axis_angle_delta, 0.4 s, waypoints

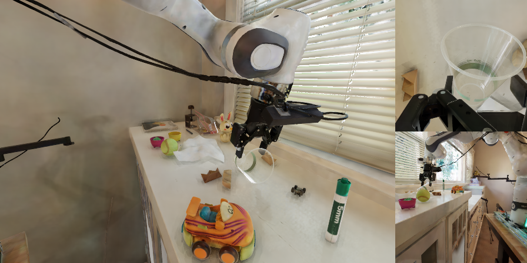R 645 -192 67, 9 25 -96, -92 39 2, 74. Camera 185 -462 281, 66 70 -28, 73 -69 -1

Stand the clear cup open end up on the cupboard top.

position: 0.8 0.3 0.5; rotation: 0.63 -0.59 0.50 3.0; gripper: 7.4
